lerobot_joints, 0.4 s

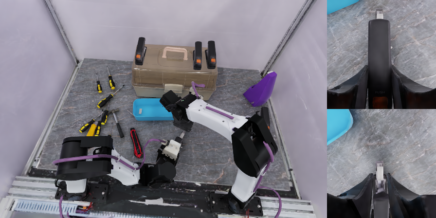R joints 43 104 78 -54 30 66, 294 -95 94, 44 -25 -86, -43 -90 4, 23. L joints -81 107 35 41 -52 -24, 186 -48 48, 87 -39 -32, -41 -91 -1, 29. Camera -127 -19 854, 55 3 -83, 7 -100 1
{"right_j1.pos": 43.5, "right_j2.pos": 104.4, "right_j3.pos": 77.9, "right_j4.pos": -54.1, "right_j5.pos": 30.1, "right_j6.pos": 66.4, "right_grip.pos": 25, "left_j1.pos": -80.7, "left_j2.pos": 106.5, "left_j3.pos": 35.4, "left_j4.pos": 40.9, "left_j5.pos": -52.4, "left_j6.pos": -23.9, "left_grip.pos": 33}

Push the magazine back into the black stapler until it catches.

{"right_j1.pos": 34.3, "right_j2.pos": 110.6, "right_j3.pos": 85.2, "right_j4.pos": -58.9, "right_j5.pos": 14.5, "right_j6.pos": 58.9, "right_grip.pos": 0, "left_j1.pos": -80.7, "left_j2.pos": 106.5, "left_j3.pos": 35.4, "left_j4.pos": 40.9, "left_j5.pos": -52.4, "left_j6.pos": -23.9, "left_grip.pos": 0}
